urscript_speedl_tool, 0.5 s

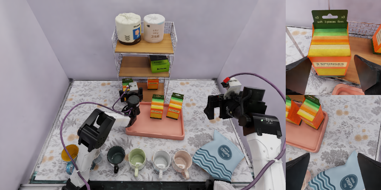R 325 568 390, -17 58 79, 98 1 20, 90. L -84 742 642, -21 1 98, 98 1 21, 83. Camera 862, 0 77 64, 100 0 0

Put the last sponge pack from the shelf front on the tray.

speedl(in_tool([0.000, 0.000, 0.000, 0.00, 0.00, 0.00]), a=5) # right
rq_move(0) # right
speedl(in_tool([0.000, -0.001, -0.002, 0.00, 0.00, 0.00]), a=5) # left
rq_move(25) # left
